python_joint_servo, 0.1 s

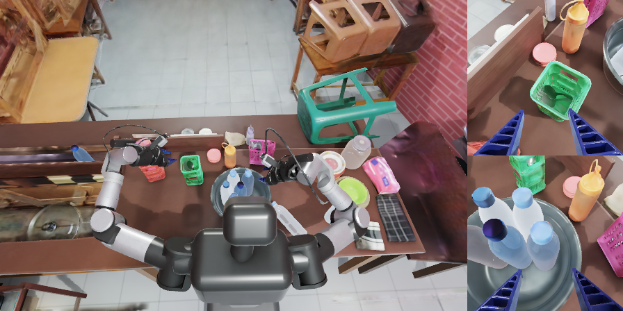R joints -46 -62 9 -120 -90 80 -98, 400 -111 259, 32 64 -70, 89 -46 -1, 55. L joints -56 86 -35 -76 121 66 138, 504 319 272, 46 -56 -70, -77 -63 0, 51. Camera -159 10 1339, 52 1 -85, -2 -100 -2
right.servo_j([-0.799, -1.081, 0.158, -2.093, -1.568, 1.396, -1.711])
right.gripper.move(0.055)
left.servo_j([-0.982, 1.505, -0.603, -1.330, 2.119, 1.158, 2.406])
left.gripper.move(0.051)

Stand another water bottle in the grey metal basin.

right.servo_j([-0.512, -1.208, -0.108, -2.192, -1.668, 1.377, -1.752])
right.gripper.move(0.062)
left.gripper.move(0.052)
